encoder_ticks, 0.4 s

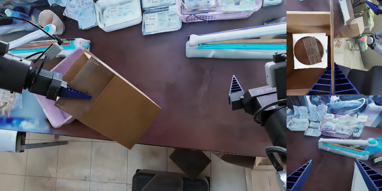R joints -18 -47 -28 -131 -59 92 -83, 438 -328 344, 77 19 -61, 25 -97 1, 103. L joints -64 67 -40 -84 129 83 86, 375 108 346, -14 -77 -62, -38 -54 75, 4. Camera 298 -198 900, 14 25 -96, 5 -97 -25
1847,1517,1728,562,1377,3092,1108,103,1315,2812,1598,1094,3520,2995,3030,4

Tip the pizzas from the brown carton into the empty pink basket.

1847,1517,1728,562,1377,3092,1108,103,1500,2907,1685,1090,3649,2862,3029,0
